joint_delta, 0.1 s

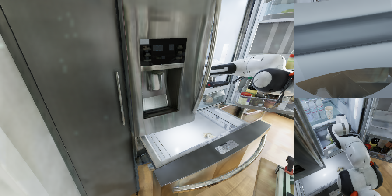R joints -47 56 16 -51 -14 96 -6, 571 -473 283, -14 8 -99, 47 88 0, 80. Camera 278 554 768, 65 -62 -43, -70 -72 -2

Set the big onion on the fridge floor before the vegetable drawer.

R500496497493500505501460
